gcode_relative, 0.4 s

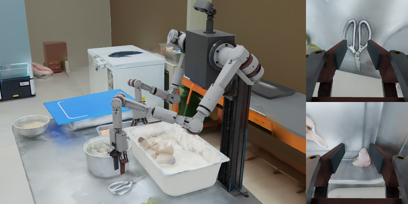R 371 -111 17, 0 15 -99, -100 -1 0, 49. L 630 373 105, 0 0 -100, 34 -94 0, 40. Camera 943 1677 915, -32 -88 -34, -94 34 0

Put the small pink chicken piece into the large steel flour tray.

T1 G91 G1 X-1.3 Y8.9 Z3.7 A0.0 B0.0 C0.0 S50.0
T2 G91 G1 X0.0 Y0.0 Z0.0 A0.0 B0.0 C0.0 S41.0
